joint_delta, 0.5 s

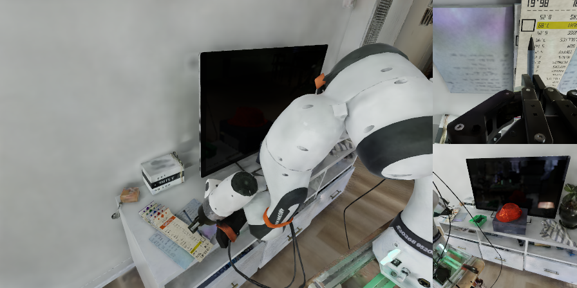R joints 82 52 -33 -125 -17 199 58, 456 -407 77, 22 -44 -87, 90 44 0, 7. Camera 644 51 731, -42 -74 -53, -89 46 5

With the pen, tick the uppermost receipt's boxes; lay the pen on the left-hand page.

R497536506519515516502493
